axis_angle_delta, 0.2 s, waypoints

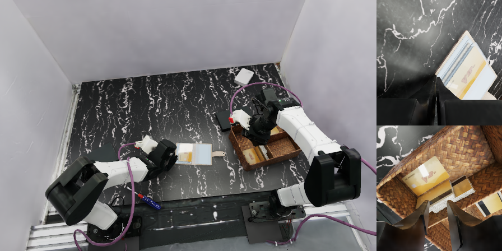R 249 -262 116, 14 29 -95, 93 -37 3, 25. L 257 69 18, 64 -17 -75, 49 -66 56, 0. Camera -143 26 891, 54 -4 -84, -10 -99 -2

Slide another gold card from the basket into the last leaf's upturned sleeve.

right position: -0.1 0.6 -0.9; rotation: 0.36 0.06 0.93 16.1; gripper: 2.6
left position: -0.7 0.7 -1.0; rotation: 0.70 0.70 -0.15 2.8
